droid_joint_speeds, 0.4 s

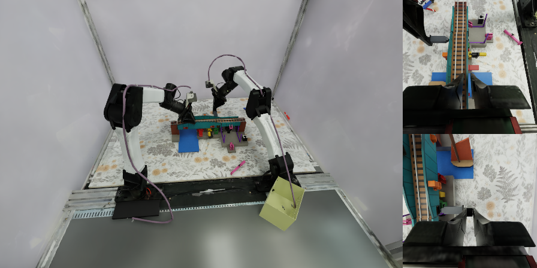R joints 14 151 155 -81 -42 -70, 490 -79 116, 0 71 -71, 100 0 0, 15. L joints -20 103 73 -29 55 53, 338 53 135, 0 -87 -50, -100 0 0, 21. Camera -381 67 707, 73 -6 -69, -8 -100 0

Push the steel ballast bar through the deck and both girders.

[0.00, -0.13, -0.28, 0.13, -0.02, -0.02, 1.00, -0.06, 0.05, -0.02, 0.14, -0.04, -0.09, 0.75]
